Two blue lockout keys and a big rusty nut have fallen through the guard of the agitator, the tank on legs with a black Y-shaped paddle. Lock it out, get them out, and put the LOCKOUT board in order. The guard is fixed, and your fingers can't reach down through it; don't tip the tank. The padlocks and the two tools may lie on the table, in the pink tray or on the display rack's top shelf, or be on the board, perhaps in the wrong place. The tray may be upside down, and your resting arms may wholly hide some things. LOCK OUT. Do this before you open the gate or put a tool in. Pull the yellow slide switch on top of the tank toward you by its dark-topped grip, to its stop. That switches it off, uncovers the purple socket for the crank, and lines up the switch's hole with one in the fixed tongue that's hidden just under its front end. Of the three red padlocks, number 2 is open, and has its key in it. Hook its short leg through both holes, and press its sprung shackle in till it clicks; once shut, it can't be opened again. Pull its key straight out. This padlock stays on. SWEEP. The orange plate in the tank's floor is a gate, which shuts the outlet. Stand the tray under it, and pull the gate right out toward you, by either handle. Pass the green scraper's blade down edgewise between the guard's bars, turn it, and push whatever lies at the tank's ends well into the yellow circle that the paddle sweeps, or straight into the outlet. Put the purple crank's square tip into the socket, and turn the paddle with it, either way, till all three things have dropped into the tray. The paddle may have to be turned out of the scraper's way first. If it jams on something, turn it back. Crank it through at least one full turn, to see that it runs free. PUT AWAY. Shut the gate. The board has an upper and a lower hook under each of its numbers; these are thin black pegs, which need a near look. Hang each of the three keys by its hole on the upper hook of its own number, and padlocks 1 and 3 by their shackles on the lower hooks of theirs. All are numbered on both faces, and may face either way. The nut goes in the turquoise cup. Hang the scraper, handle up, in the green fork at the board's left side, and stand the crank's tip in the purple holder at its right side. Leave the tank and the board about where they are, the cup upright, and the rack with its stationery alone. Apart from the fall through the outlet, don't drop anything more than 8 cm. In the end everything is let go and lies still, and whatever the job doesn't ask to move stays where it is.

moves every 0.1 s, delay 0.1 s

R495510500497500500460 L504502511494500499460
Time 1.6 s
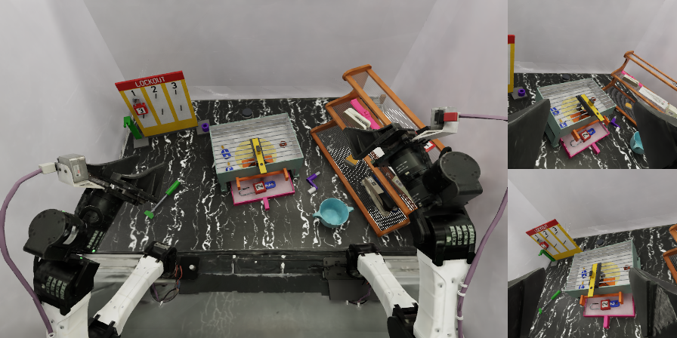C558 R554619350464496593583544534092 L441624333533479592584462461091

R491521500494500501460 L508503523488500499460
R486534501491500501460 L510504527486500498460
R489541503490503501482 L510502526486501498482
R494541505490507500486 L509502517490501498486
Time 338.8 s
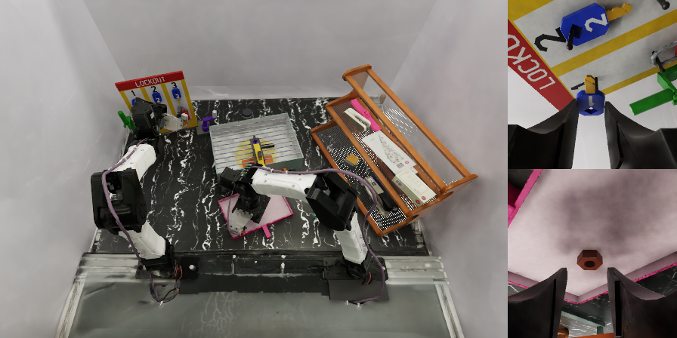C558 R501735354503600501407502537044 L395675429477524594476593470027

R500514499 L497510510
R501512499 L498511508
R500510499 L499509506
R500508499 L500507503
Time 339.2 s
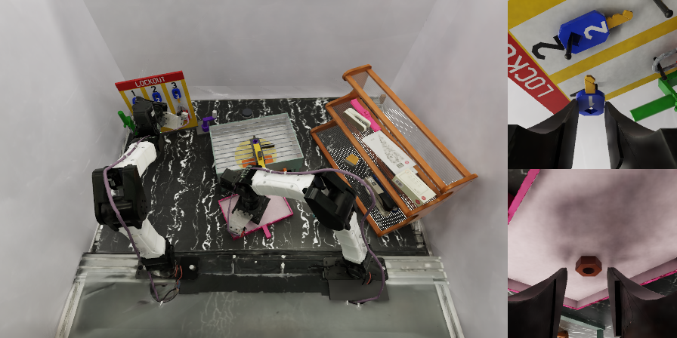C558 R501737354503600501407502537044 L395676431477525594477592470027

R500507498 L500505502
R501506498 L500506502
R502506498 L500506502
R502506498 L500506502
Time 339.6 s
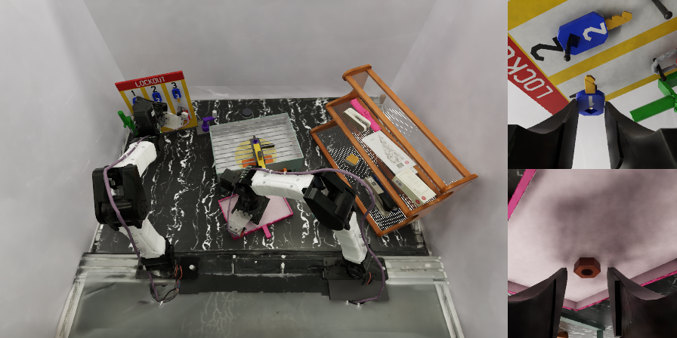C558 R501738354503600501408502538044 L395677431477525594477592469027

R501504499 L500504501
hold
hold
hold
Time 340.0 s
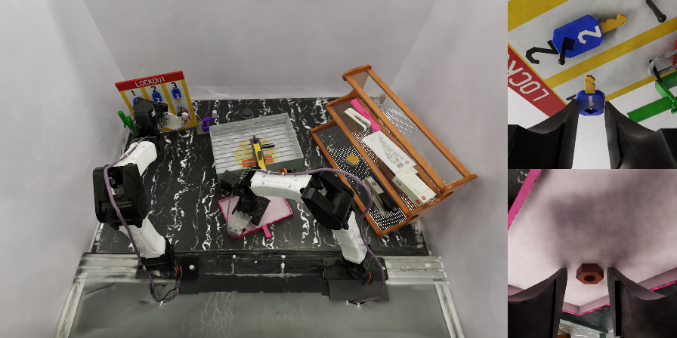C558 R501739354504600501408503539044 L395678431477526594477592469027

hold
R500499500500500500460 L499501501
R500499500500500500460 L498502502
R500499500500500500468 L497502504
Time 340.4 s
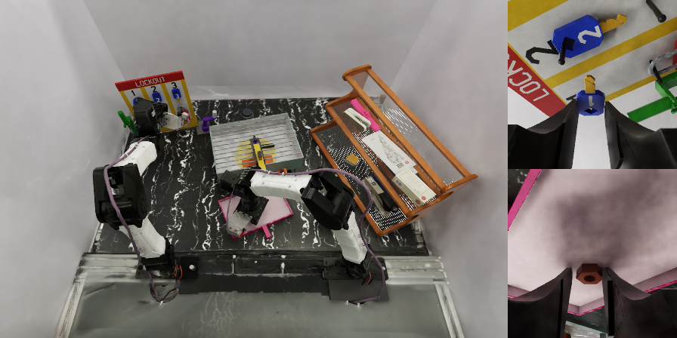C558 R501739354504600501408503539028 L394678431477526594477592469027

R500499500500500500472 L496503507499500500490
R500499500500500500472 L497502508
R500499500500500500472 L498502507
L497503506
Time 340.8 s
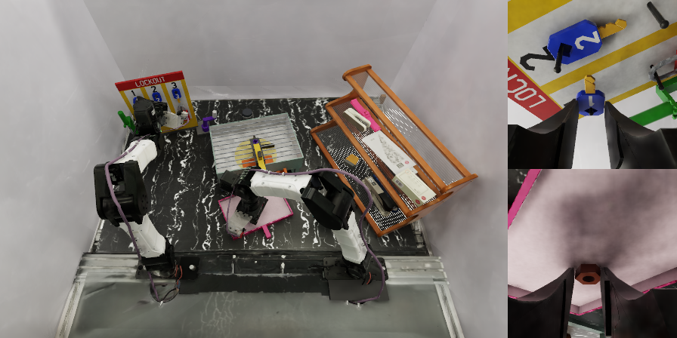C558 R501739354504600501408503539028 L394679434477526594477592469027

L498502504
L498501502
hold
hold
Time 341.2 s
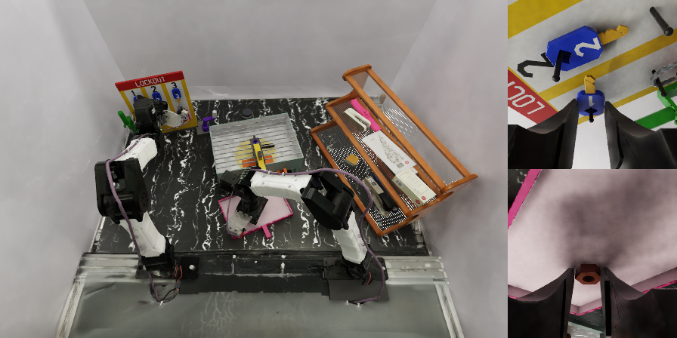C558 R501739354504600501408503539028 L393679435477526594477592469027

hold
hold
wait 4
L500502498
hold
